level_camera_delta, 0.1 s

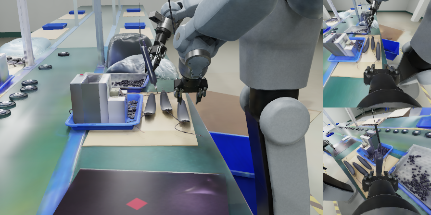R -54 366 1532, -32 76 -57, -66 25 70, 49. L 76 352 1051, -1 73 68, 100 0 1, 45. Camera 480, 0 33 94, 100 1 0

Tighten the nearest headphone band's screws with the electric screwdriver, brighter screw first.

R498499502500500501509 L500500500500500500501
